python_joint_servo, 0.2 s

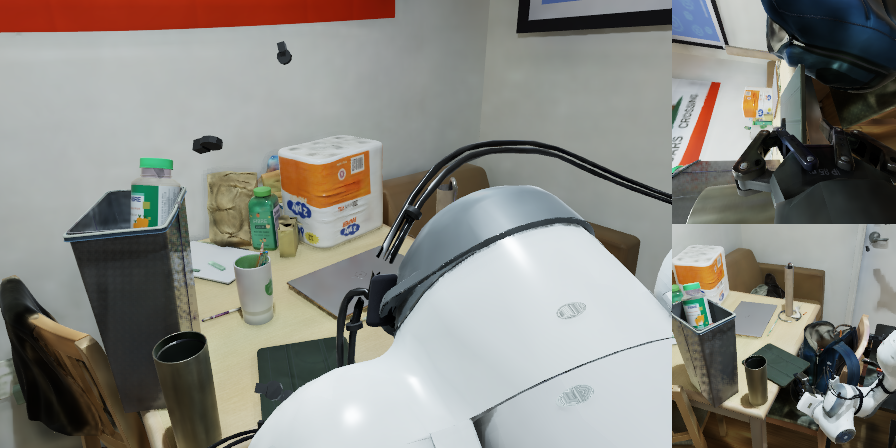R joints 90 67 -33 -105 -44 117 53, 458 276 20, 67 -72 -19, -20 7 -98, 62. Camera -45 495 612, 79 -48 -37, -53 -85 -4
arm.servo_j([1.573, 1.168, -0.577, -1.831, -0.772, 2.035, 0.928])
arm.gripper.move(0.062)

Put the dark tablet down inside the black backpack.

arm.servo_j([1.569, 1.180, -0.575, -1.821, -0.772, 2.035, 0.930])
